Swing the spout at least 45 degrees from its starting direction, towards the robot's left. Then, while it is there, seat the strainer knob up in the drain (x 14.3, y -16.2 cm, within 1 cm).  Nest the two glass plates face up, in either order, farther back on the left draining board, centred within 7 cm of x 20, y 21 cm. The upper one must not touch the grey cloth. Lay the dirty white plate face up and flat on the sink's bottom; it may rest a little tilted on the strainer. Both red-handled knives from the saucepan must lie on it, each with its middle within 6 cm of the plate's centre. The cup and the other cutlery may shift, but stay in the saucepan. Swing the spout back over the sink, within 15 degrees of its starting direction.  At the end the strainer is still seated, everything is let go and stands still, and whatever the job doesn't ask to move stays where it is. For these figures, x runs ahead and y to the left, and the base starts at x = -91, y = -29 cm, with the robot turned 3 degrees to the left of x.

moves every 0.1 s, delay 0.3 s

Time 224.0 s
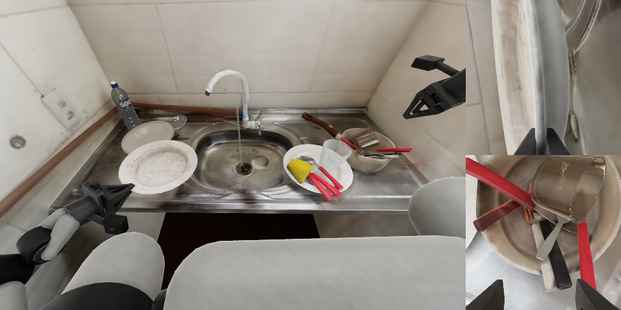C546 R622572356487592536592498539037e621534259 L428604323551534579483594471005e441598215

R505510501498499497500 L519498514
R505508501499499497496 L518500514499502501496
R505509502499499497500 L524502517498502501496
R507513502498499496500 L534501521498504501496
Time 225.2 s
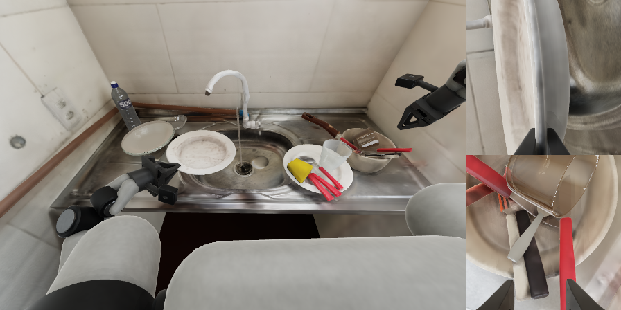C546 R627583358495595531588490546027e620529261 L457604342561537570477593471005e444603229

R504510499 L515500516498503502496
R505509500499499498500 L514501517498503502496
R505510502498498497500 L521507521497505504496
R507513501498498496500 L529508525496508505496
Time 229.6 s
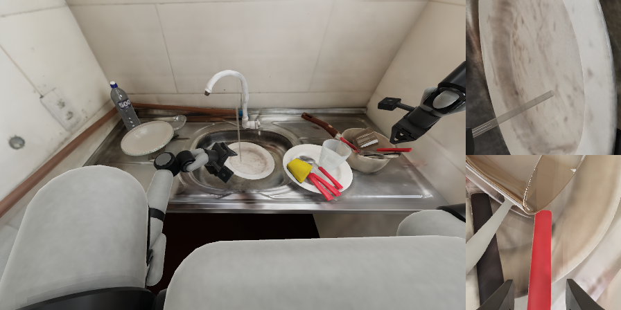C546 R633599361508597523582481554027e616525270 L497632370567562540447578467070e448599268

R501510502501501499500
R502520505502502498500
R502521501
R502520499
R502514503500501499500
R501509504
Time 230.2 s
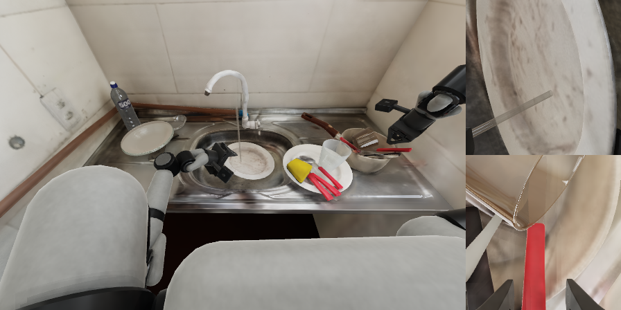C546 R634605362509596525582478552027e616527271 L497632370567563540447578467070e448599268

R501511500
R502510501
R501507501
R500506501
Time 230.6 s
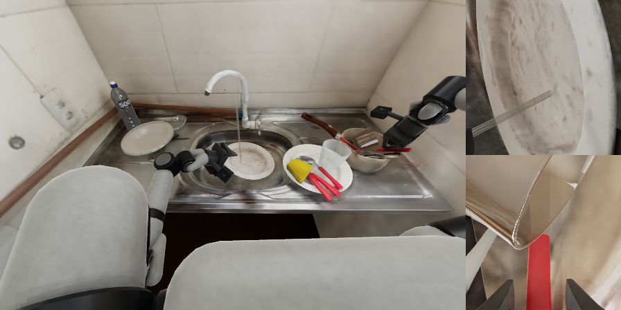C546 R634609364510596526583477552027e615529273 L497632370567563540447578467070e448599268

R500506501
R501506502e496495507
R500504501e497493506
R502502499
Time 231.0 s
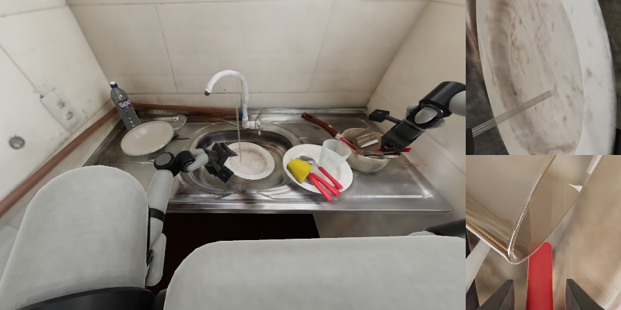C546 R635612364511596525583477552027e614530275 L497632370567563540447578467070e448599268

R502502500
R502502499500501500495
R501500499500501500495
R500501498499500500494
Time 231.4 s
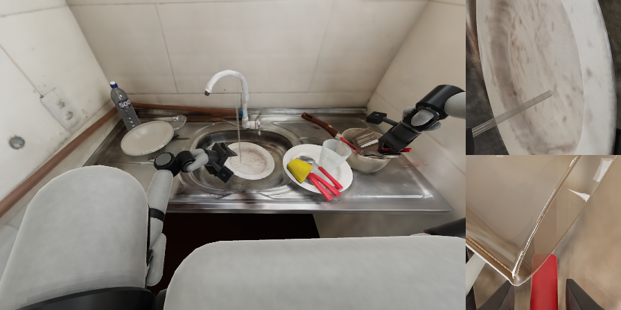C546 R635614365510596525582477552027e613530277 L497632370567563540447578467070e448599268

R500501498499500500494
R500501498499500500494
R500500498500500500494
R500500498500500500494
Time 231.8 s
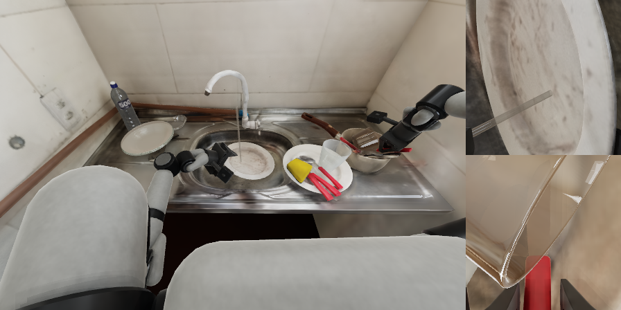C546 R635614365511596526583477551019e613530277 L497632370567563540447578467070e448599268

R500498500500500500495
R500499500500500500495
R500498500500500500495
R500498500500500500507
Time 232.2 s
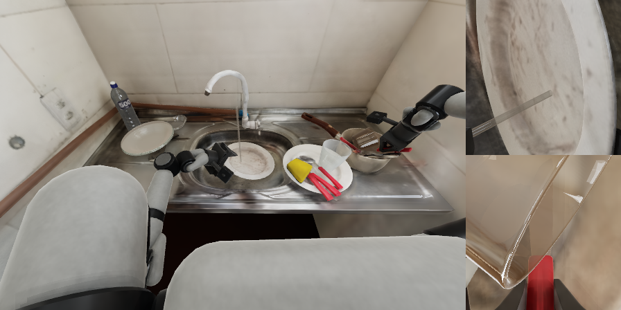C546 R635614365511596526583477551014e613530277 L497632370567563540447578467070e448599268

hold
hold
hold
R499493497497503499490 L495494497
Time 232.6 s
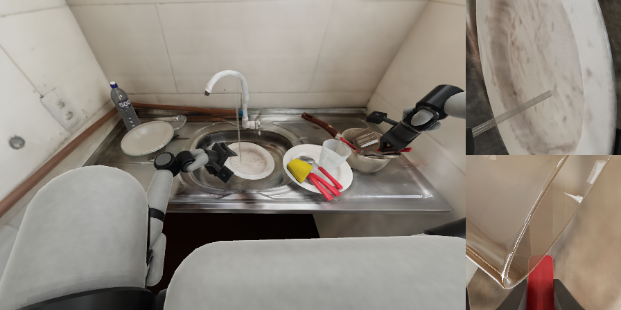C546 R635614365511596526583477551013e613530277 L497632370567563540447578467070e448599268

R498487495494505498490 L490489494
R499482490493505498490 L487481492
R501478490496503499490 L485476493
R504472483 L484466493500499499500
R507471476 L482458493498497498500
